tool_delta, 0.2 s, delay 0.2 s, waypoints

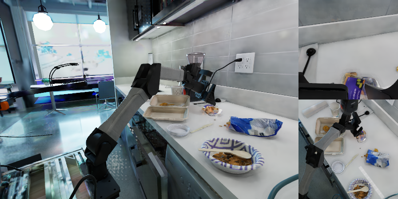R 334 226 814, 88 46 10, 10 4 -99, 74. Camera 283, -1 23 97, 100 4 0

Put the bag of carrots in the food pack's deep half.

R471500506498493495499
